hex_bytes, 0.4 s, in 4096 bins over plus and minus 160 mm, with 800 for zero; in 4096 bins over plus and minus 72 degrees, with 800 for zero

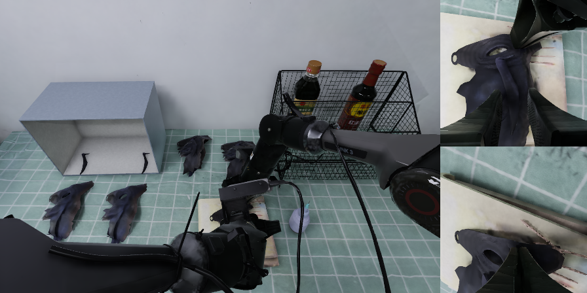R 55 516 302, -28 94 -19, 88 33 33, 0. L 48 484 224, 9 84 53, 98 -18 12, 21. Camera 561, 1 72 69, 100 -1 0

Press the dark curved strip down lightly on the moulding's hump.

800800800800800800FFF7FF7FC802800800800C80
